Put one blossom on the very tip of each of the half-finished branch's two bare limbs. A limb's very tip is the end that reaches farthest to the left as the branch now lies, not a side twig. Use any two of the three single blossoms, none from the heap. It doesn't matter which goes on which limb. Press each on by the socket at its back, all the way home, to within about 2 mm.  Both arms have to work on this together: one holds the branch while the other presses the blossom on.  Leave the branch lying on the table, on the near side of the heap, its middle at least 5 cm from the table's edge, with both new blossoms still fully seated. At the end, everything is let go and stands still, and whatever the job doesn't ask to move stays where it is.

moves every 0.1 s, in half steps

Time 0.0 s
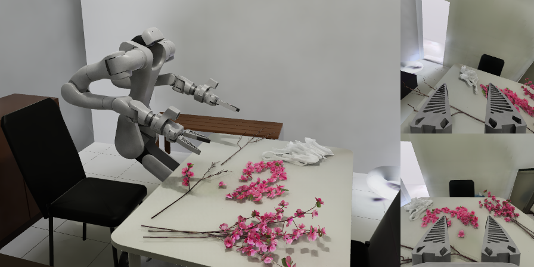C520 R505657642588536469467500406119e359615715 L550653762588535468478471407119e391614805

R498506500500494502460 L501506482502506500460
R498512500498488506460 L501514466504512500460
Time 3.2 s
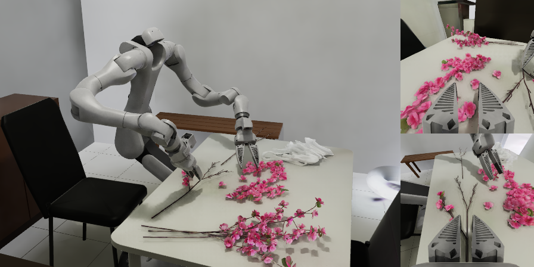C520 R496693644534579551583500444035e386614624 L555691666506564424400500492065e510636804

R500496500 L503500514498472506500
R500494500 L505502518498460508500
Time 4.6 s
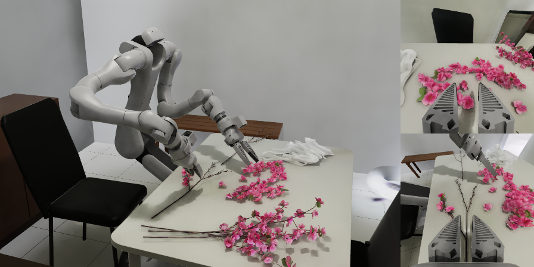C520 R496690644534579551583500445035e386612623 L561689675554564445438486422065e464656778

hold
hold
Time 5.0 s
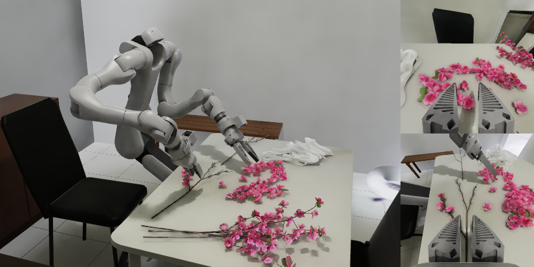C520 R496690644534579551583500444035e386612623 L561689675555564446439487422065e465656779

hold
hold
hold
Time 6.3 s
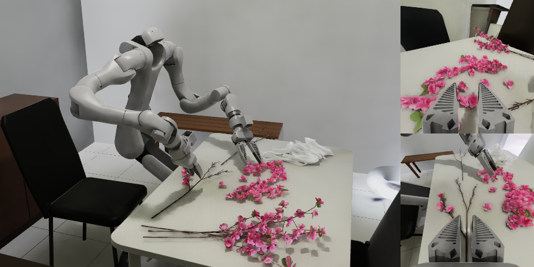C520 R496690644534579551583500444035e386612623 L561690675526563427409491460065e496646803

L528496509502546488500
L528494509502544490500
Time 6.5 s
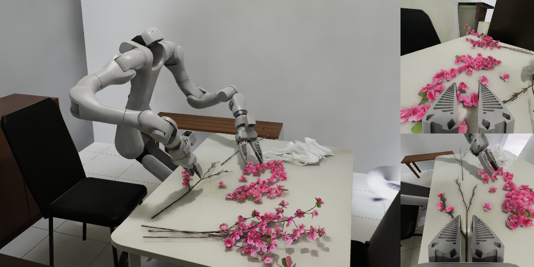C520 R496690644534579551583500444035e386611623 L562691675515563424403493475065e505639808

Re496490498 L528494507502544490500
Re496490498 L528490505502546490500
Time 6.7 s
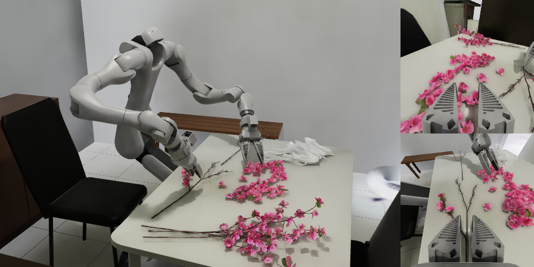C520 R496691644534579551583500444035e386611623 L562691675503564423400495492065e512632809

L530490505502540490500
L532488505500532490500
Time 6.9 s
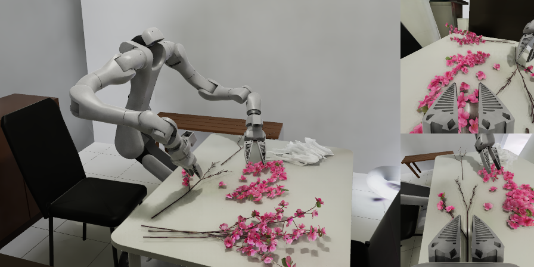C520 R496691644534579551583501444035e386611623 L564691676494564424400497505065e518626808

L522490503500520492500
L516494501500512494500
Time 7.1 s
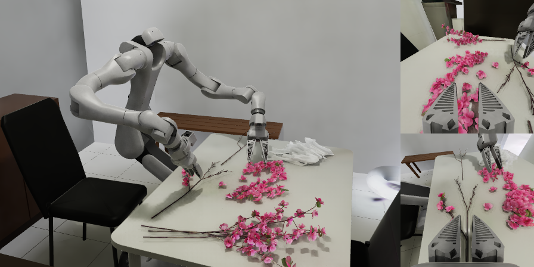C520 R496691644534579551583500444035e386611623 L566690676492565424401499510065e521624807

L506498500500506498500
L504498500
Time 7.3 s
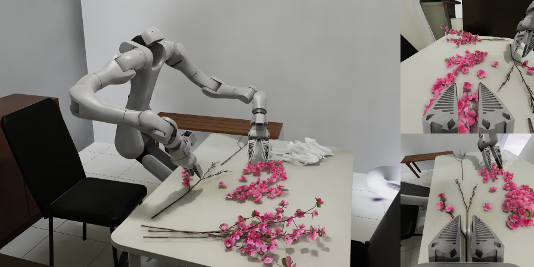C520 R496690644534579551583500444035e386611623 L566690677490565424401499512065e522623807

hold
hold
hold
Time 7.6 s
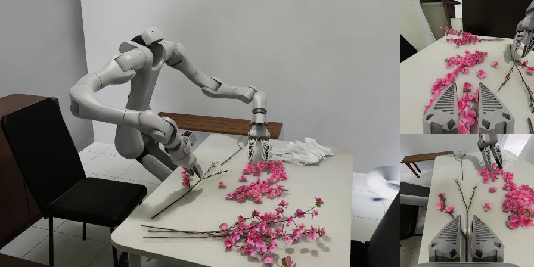C520 R496690644534579551583500444035e386610623 L566690677490565424401499512065e522622806

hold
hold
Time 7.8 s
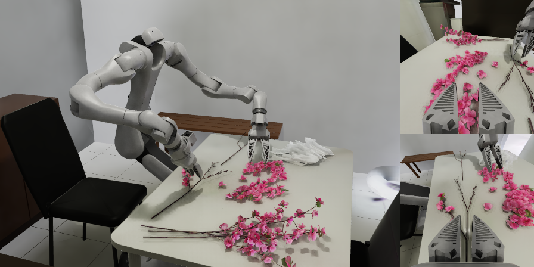C520 R496690644534579551583500444035e386610623 L566689676490565424401500513065e522622806

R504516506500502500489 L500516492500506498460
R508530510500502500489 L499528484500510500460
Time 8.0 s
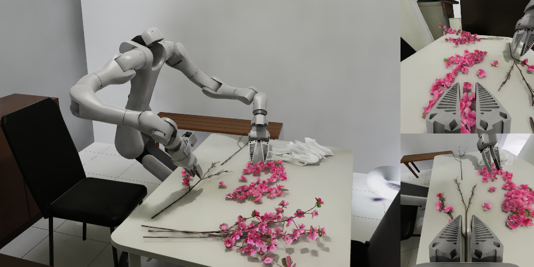C520 R497692644535579551582500443026e386610623 L566692676488565425401500515034e523622805

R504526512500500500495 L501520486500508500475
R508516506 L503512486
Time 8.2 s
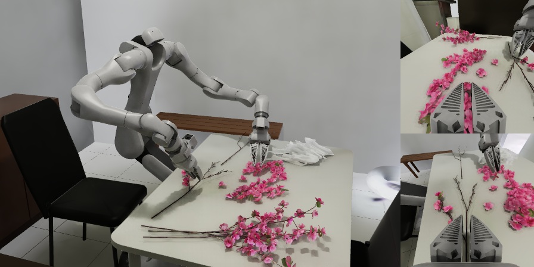C520 R497694645535579551582500443023e386611622 L566694675487565425401500517020e523622803

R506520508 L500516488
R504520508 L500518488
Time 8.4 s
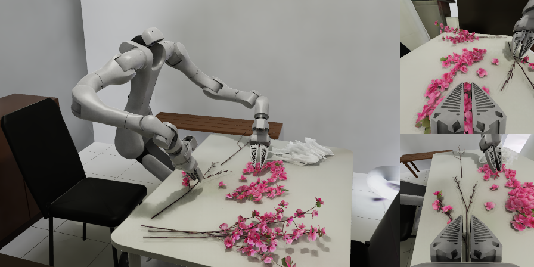C520 R497697646535579551582500443023e387611622 L566696673486565425402500518021e524623801

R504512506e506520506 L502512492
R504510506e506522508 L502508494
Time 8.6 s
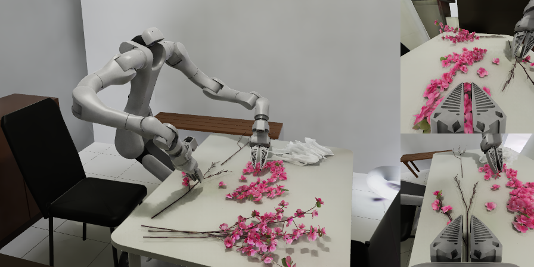C520 R498698647535579551583500444023e387612623 L566697673486565425402500518021e524623800

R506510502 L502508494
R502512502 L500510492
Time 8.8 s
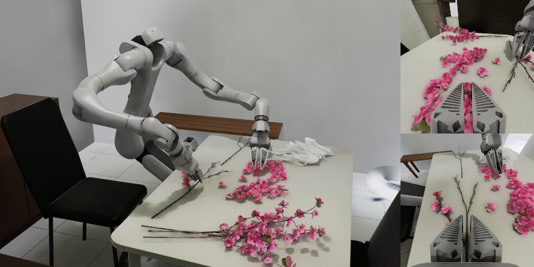C520 R498698648535578551583500444023e387613623 L566697672486565425402500518021e524623800

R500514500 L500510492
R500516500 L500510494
